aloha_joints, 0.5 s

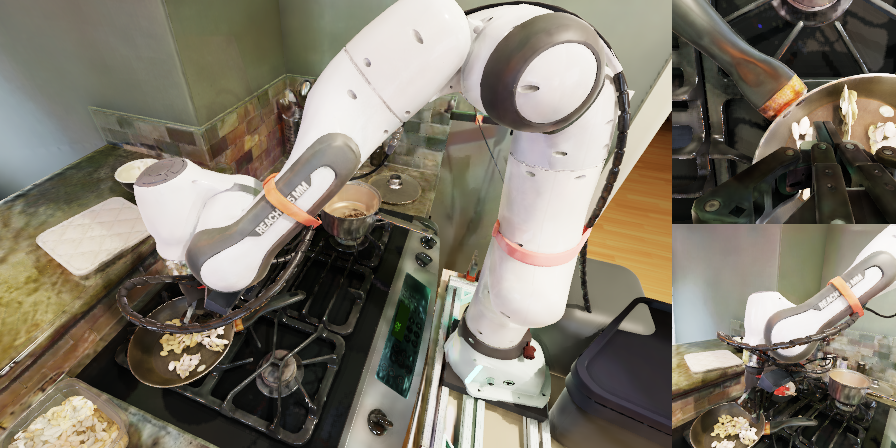R joints -2 8 26 -124 -6 134 26, 512 217 123, 0 1 -100, 0 100 1, 3. Camera 156 477 699, 28 -70 -66, -93 -37 0
[-0.043, 0.143, 0.451, -2.172, -0.111, 2.330, 0.460, 0.04]

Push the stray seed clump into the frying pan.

[-0.019, 0.215, 0.444, -2.165, -0.161, 2.384, 0.512, 0.03]
